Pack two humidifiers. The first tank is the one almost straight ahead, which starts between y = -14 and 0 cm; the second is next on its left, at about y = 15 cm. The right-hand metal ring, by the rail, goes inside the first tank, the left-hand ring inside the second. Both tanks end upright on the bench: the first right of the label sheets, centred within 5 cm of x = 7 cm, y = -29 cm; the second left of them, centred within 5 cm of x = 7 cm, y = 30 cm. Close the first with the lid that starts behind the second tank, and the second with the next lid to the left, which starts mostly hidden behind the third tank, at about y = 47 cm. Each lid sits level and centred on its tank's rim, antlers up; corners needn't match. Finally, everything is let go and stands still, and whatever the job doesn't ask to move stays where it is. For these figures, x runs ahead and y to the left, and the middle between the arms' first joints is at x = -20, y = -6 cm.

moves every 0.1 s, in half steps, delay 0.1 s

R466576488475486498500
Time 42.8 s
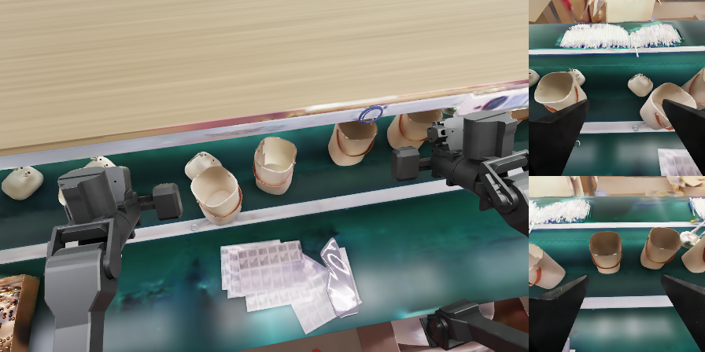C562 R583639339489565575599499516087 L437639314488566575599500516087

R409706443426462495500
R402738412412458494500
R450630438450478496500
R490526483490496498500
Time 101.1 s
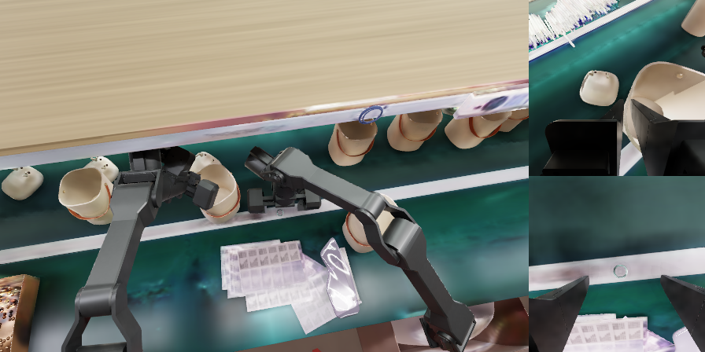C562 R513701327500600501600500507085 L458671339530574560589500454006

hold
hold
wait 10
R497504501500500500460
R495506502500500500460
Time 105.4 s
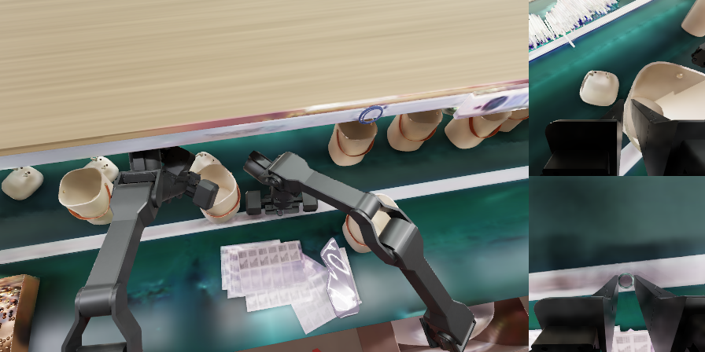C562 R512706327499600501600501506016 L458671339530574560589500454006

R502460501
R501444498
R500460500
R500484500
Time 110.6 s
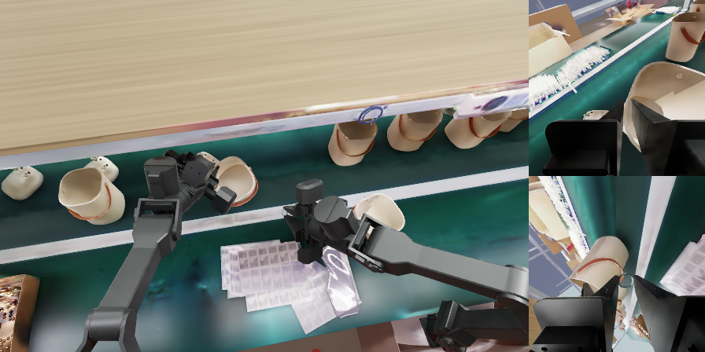C562 R513671315439557554506572431016 L471664342538547580583520448006

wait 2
L504500500501502503494
L519498497506508511494
L537498494516514524494
L552498489525522534494
L563498485528526542494
L570494482533530546494
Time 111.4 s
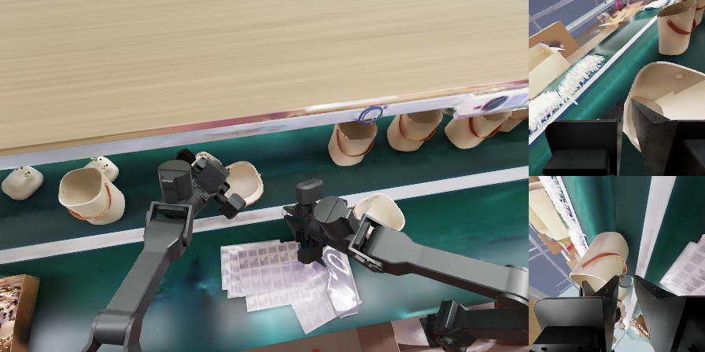C562 R513671315439557554506572431016 L478664341540544580571540442006

L575494477537530548494
L572494472538530548494
L569494470537526546494
L562494470535524541494
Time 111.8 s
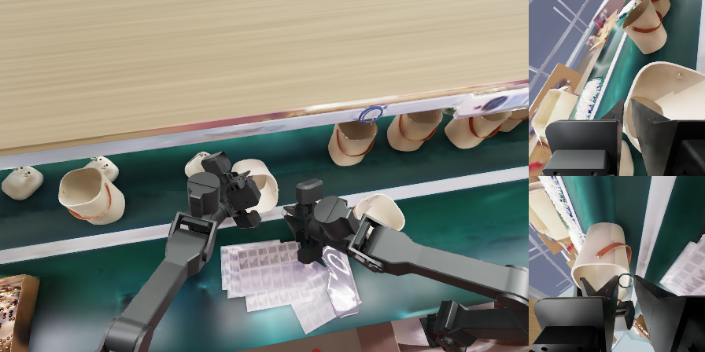C562 R513671315439557554506572431016 L493663336545538581539573444006

L553494472531520535494
L537494479524514525494
L521496487515508515494
L507500494506502507494
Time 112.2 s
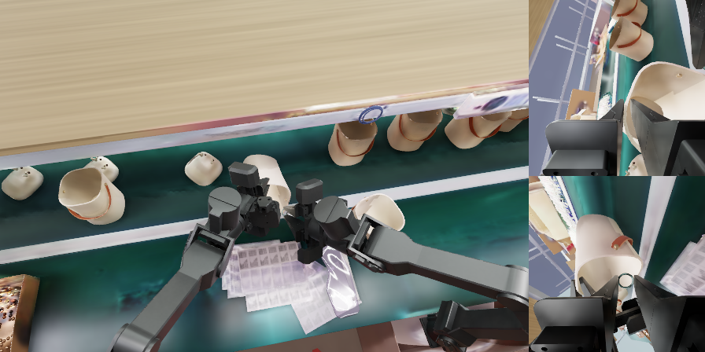C562 R513671315439557554506572431016 L503661331549533581514588456006

hold
hold
hold
hold
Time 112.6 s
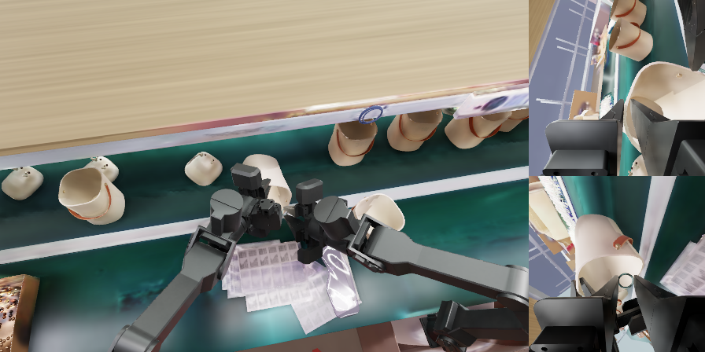C562 R513671315439557554506572431016 L503661331548532581513589457006

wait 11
R493508506
R486512514
R482516516
R482516518
R488510514
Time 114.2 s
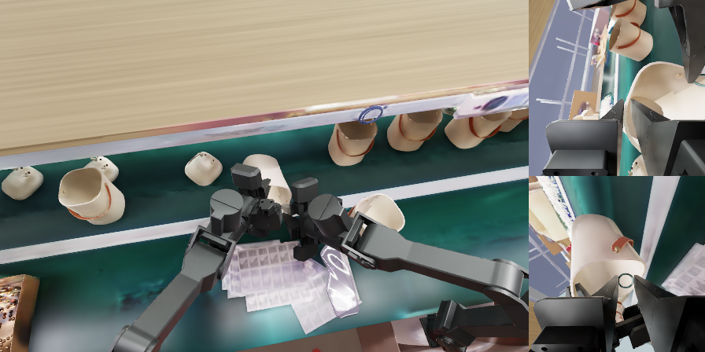C562 R510674317439558554506572430016 L503661331548532581513589457006

R488510514
R483512515
R486512512
R489508511
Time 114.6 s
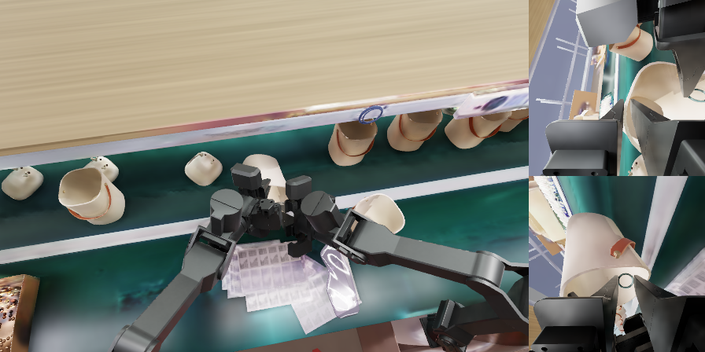C562 R508677320439558554506571430016 L503661331548532581513589457006

R489508511
R492506508502500501514
R497500503502500501510
hold
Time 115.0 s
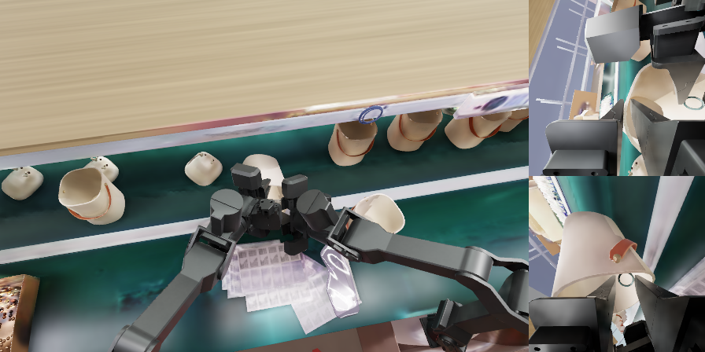C562 R506678322439557555505572431026 L503661331548532581513589457006

hold
hold
hold
hold
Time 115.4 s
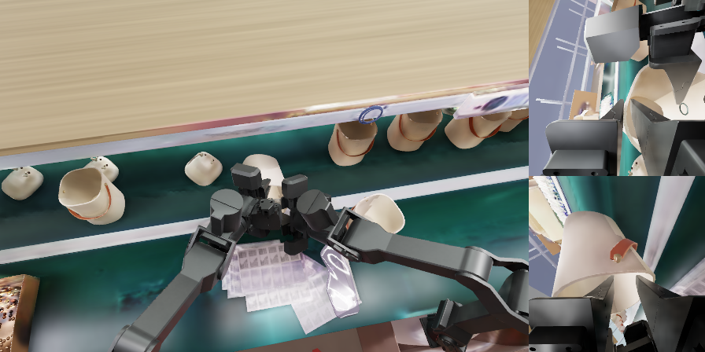C562 R506678322439557555505572431025 L503661331548532581513589457006

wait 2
R507492494
R515486489
R519486486
R517492490
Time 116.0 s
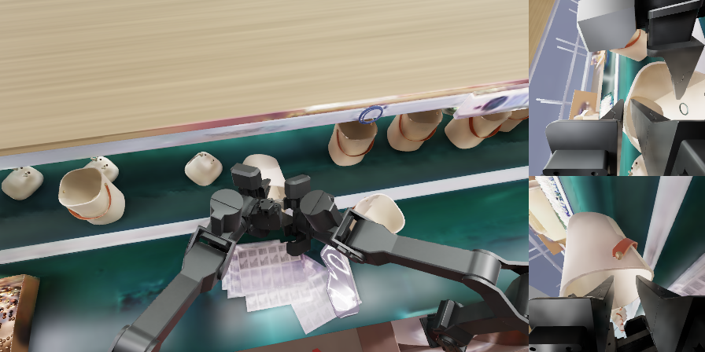C562 R508676320439557555505572431025 L503661331548532581513589457006

R515492491
R512494492
R510494491
R509496493
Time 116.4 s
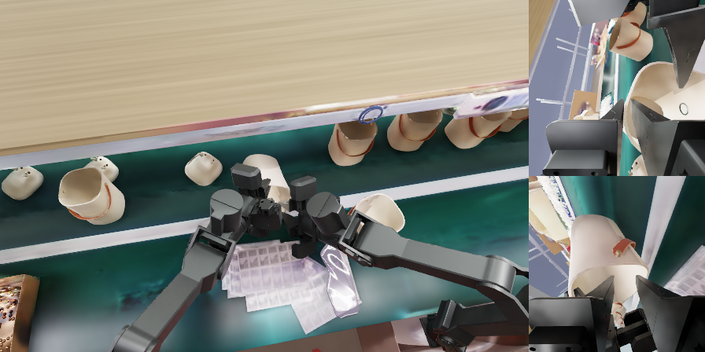C562 R510674319439557555505572431025 L503661331548532581513589457006

R513482484
R520468474
R515476480
R508494492
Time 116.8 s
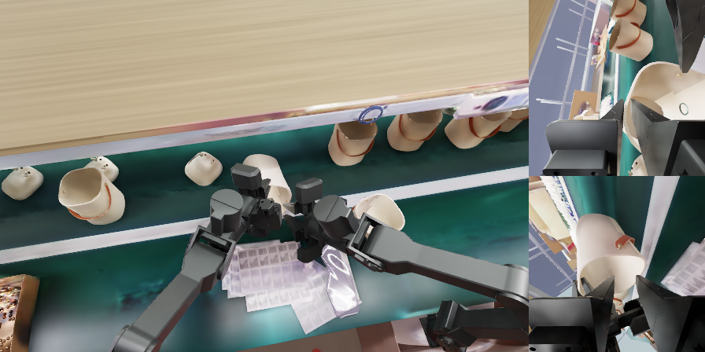C562 R513670315439557555506572431025 L503661331548532581513589457006

hold
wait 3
R515486511502502501500
R559450535508508501500
R615410556519514501500
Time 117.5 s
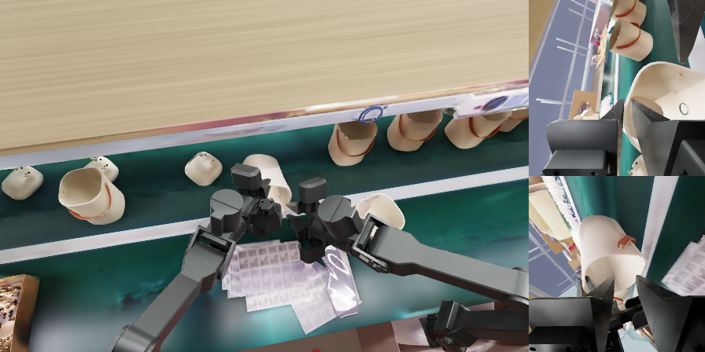C562 R516667316439556556504573432025 L503661331548532581513589457006

R655388555526518500500
R665392536528518496500
R644412512526516495500
R595446500517512496500
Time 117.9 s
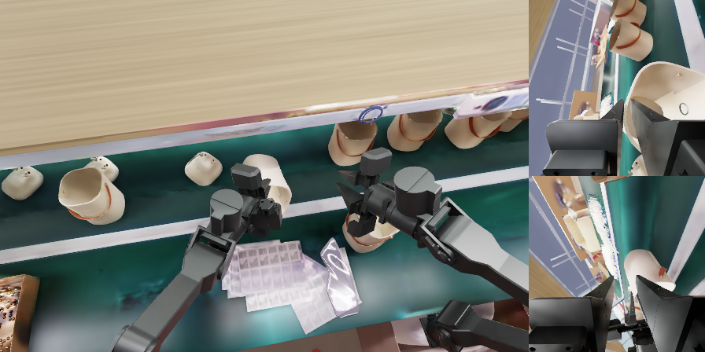C562 R545646326447545572497583445025 L503661331548532581513589457006

R538480496507504499500
R507496499
hold
hold
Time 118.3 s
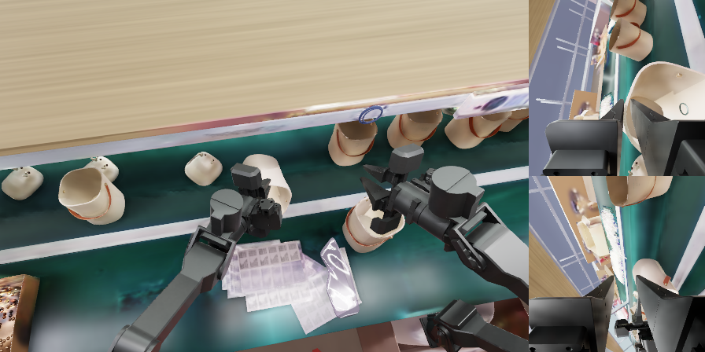C562 R553642326449542575496586450025 L503661331548532581513589457006

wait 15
R508502506501502498500
R533496520504510495500
R567492537508520490500
R599488550513528484500
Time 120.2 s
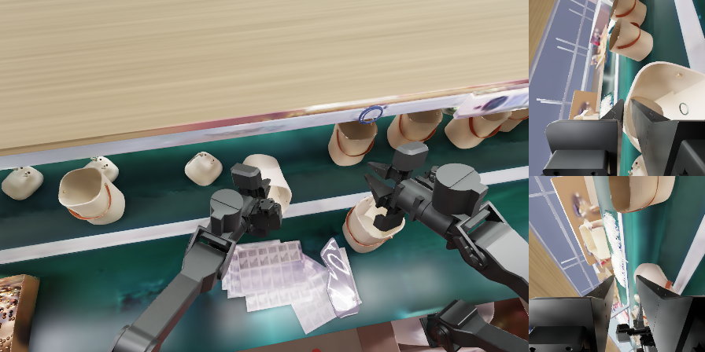C562 R557641329454542578496587451025 L503661331548532581513589457006

R627484553515534480500
R649482547514538476500
R661480534511540472500
R664482518510542472500
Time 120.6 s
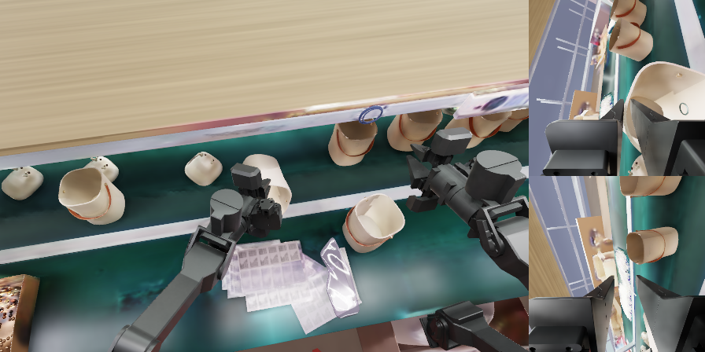C562 R583638339480539590498592460025 L503661331548532581513589457006

R659482503507540473500
R646484491504538474500
R624486484501532477500
R592488482501524481500
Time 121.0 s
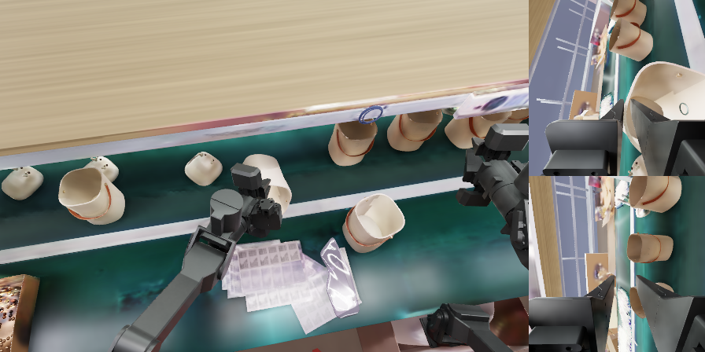C562 R614635340511536593506593464025 L503661331548532581513589457006

R556492486500516489500
R522496494500506496500
R503496499
R500498500
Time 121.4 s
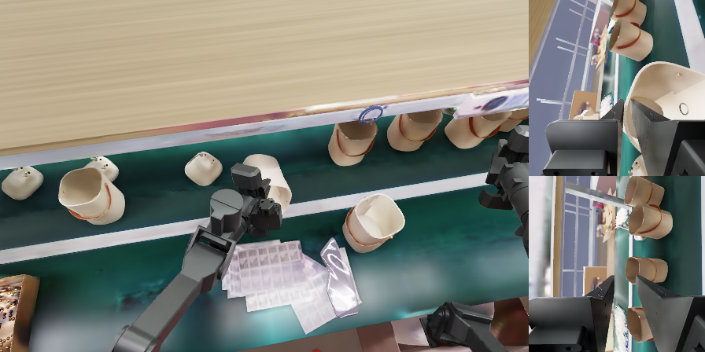C562 R624634338522534591509593463025 L503661331548532581513589457006

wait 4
L493498501498498499494
L475500503493492495494
L450502505488484488494
L424504505481474483494
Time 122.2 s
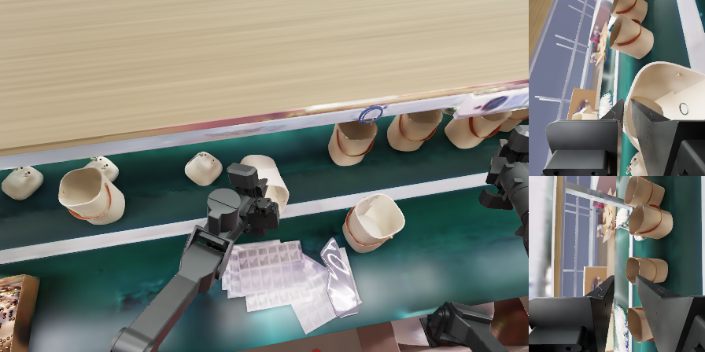C562 R624634338522534591509593463025 L500661331546534582516588455006

L402504501474466479494
L386506494472458473494
L370510485470450468494
L362512473470444464494
